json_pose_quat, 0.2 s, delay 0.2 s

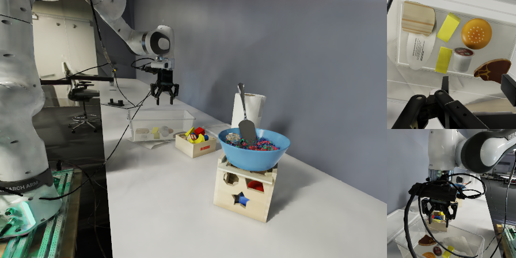R 498 292 173, 0 0 -100, 100 5 0, 68. Camera 211 -621 367, 43 85 -32, 90 -43 6
{"arm": {"position": [0.498, 0.292, 0.173], "rotation": [0.002, -0.691, -0.723, 0.001], "gripper": 0.068}}

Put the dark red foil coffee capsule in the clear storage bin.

{"done": true}
